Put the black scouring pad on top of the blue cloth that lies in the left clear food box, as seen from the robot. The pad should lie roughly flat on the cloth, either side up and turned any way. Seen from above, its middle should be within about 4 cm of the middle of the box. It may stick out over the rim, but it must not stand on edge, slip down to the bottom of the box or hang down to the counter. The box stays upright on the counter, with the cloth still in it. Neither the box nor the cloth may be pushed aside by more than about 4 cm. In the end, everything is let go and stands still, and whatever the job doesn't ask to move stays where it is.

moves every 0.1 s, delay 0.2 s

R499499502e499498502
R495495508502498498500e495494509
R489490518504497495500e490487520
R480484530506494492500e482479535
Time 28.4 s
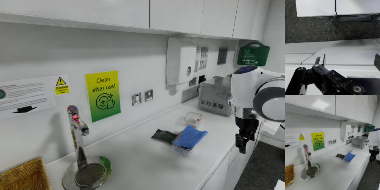C518 R609601376527596506423525442087e671513287

R468481542508493490500e472473550
R455480553510491488500e460469563
R442482562512490487500e448469574
R430486569514489486500e437472581
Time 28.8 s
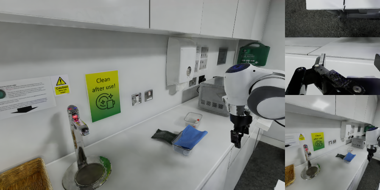C518 R605596384533593514429534439087e667509293

R418492573515488486500e426480585
R408500575516488487500e417489585
R400508574517487489500e411500581
R395515570518487490500e408512575
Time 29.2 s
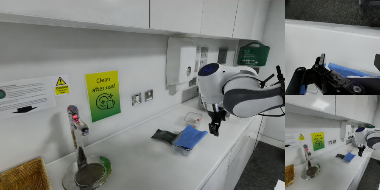C518 R588591402542584534443553438087e653502312

R394521563518487491500e408522566
R395526554518487493500e412530556
R400528546517488495500e418536546
R409528537515489497500e427538536
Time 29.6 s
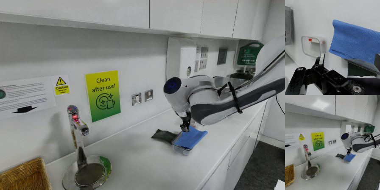C518 R560594420543571555459570442087e630504331

R422525530513490498500e439537527
R437520523511492499500e452532519
R456513518508495499500e466524512
R473505513505497500500e480515506
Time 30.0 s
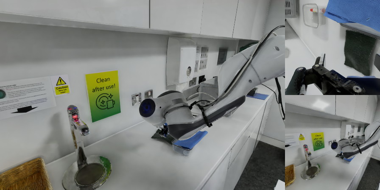C518 R535603428539560570470580448087e611513341

R486499510504499500500
R493495508503500501500
R496494506
R497495505
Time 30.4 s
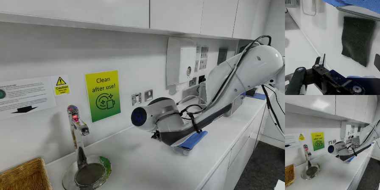C518 R527607431536557573472582450087e604517344

R497496504
R498498503
R498499502
hold
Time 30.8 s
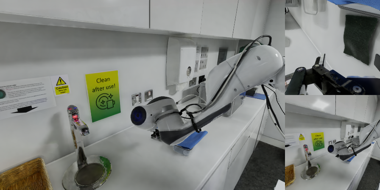C518 R526605432536556574471582451087e604518344

hold
hold
hold
hold
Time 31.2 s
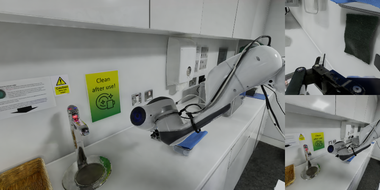C518 R526605432536556575471583452087e603518344

hold
R500514501500500500460
R500527503500500500460
R501541505500499500460
R500549508500499500462
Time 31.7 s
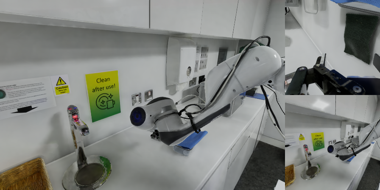C518 R526606432536556575471583452079e603519344

R500547508499499500472
R501545510499499501482
R501540511499499501491
R500529509
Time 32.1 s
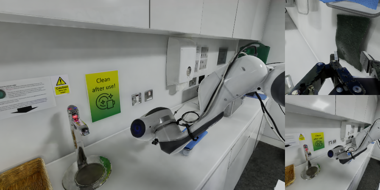C518 R527619434537555575472584453040e598523347

R501523511
R502518513
R501512511499499502500
R502508512498499502500
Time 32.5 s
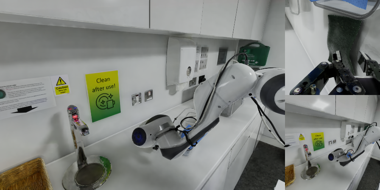C518 R528628437538554575473584453036e595527349

R503505512498499502500
R504504512498499502500
R504503511498498502500
R503504510498498502500
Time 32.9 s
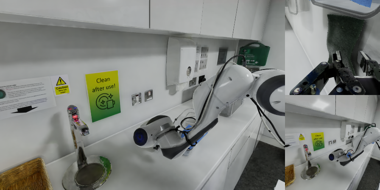C518 R529630440538554575473584453036e595528350

R504504509498498502500
R505504508
R505504508
R504504505498498501464
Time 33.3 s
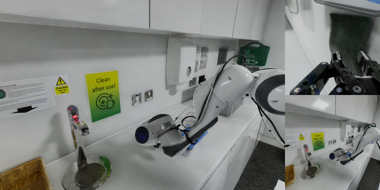C518 R530630443537554575472584454036e595528352

R503504502498498501464
R502504500497498500467
R502504499497498501477
R502504499497499501487
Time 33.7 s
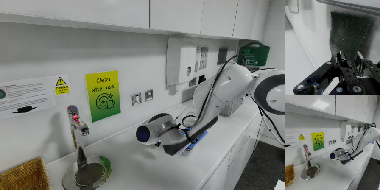C518 R531630445537554576472584454018e596528352

R502505499497499501489
R502505499497499501489
R502505499497499501489
R502505499
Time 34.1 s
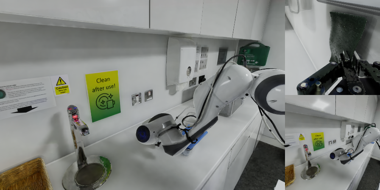C518 R531630445537554576472584454011e596528352

R502505498
R502506497
R502506497
R502506497
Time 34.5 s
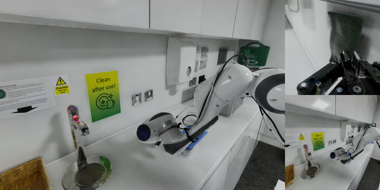C518 R531629446536555576472584453011e596527352

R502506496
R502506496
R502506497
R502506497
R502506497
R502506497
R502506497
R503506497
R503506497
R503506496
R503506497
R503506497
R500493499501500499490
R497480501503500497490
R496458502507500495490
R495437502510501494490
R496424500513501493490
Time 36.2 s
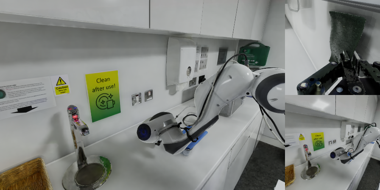C518 R531629446536555576473584452011e597527352

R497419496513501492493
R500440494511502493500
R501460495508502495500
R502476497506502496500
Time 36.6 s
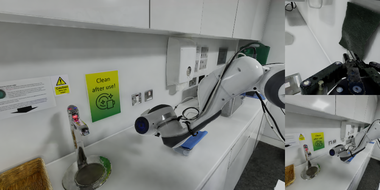C518 R530612447537547580477588459000e599523349

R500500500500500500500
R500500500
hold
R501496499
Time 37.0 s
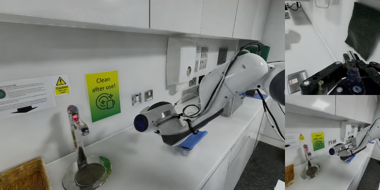C518 R529608447537546581477589460000e600522348

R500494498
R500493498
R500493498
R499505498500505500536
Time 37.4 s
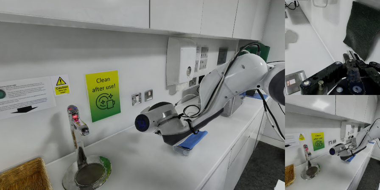C518 R529609447536547581477588459000e600522348

R499517499499509501536
R500532502497513502534
R499544506497517503524
R497539507498515503515
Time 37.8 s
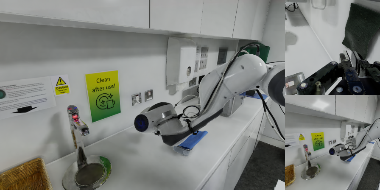C518 R530611446538548579476588459016e599523349

R498538511498515503506
R500536512498515503500
R504529514498514503500
R506524516498513503500
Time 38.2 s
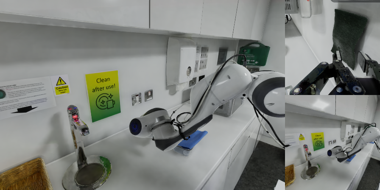C518 R530623447546552572469586458036e594530352

R508515516499510502500
R510508516500507501500
R511504514500505501500
R510502512500504501500
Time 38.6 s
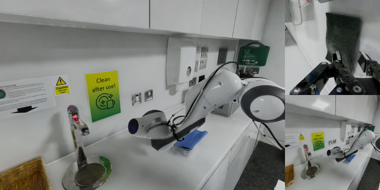C518 R533629451551554566464584459036e591536356

R508502510500503501500
R505502507
R504502507
R504502507
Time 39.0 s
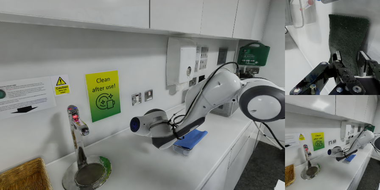C518 R536629454553554565463584461036e591536358

R506502509
R506503509
R504503508500500501464
R503503505500500501464
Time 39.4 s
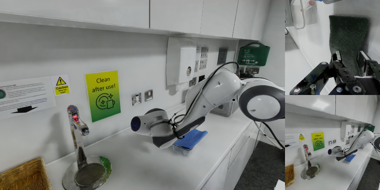C518 R537629456554554565462584461036e592536358

R501503503500500501466
R501503502500500501477
R501503502500500501486
R501503502500500500493
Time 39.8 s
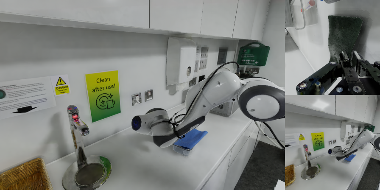C518 R538629457554554565462584461010e592536359

R501502502500500500493
R501502502500500500493
R501502501
R500502501
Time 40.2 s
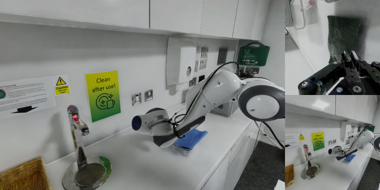C518 R538629457554554565462584461007e592536359

R500502500
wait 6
R500487500502500499493
R500473500503500497493
R500450500506500494493
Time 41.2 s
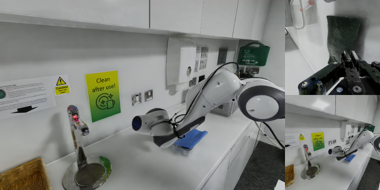C518 R538630457553554565462584461007e592536359

R500429499509500491493
R499417498511500490493
R499415496511500490493
R500437496508500492493
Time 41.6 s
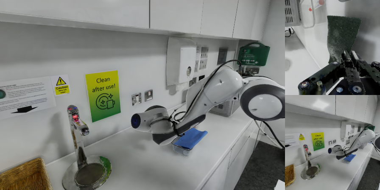C518 R538621458555549567465587465007e592535357

R501459497505501494493
R502476499503501496493
R503483501503501496493
R502484500503501496493
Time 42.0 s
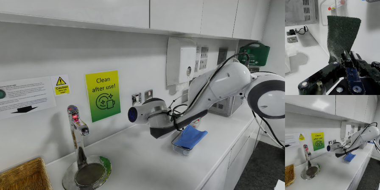C518 R537606457557543570470590470007e593531354

R501485500503501497493
R499487499502500498493
R499491499
R499495499
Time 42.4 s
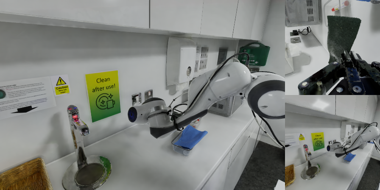C518 R538604457559540570471591471007e593531353

R501497500
R501499500
hold
hold
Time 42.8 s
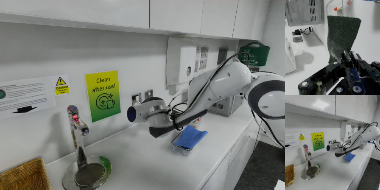C518 R538602457559539571472592472007e593531353

hold
R506501485499500499493
R511501471
R510502471
R513503462497500499493
R517504456497501500493
R519506453497501501493
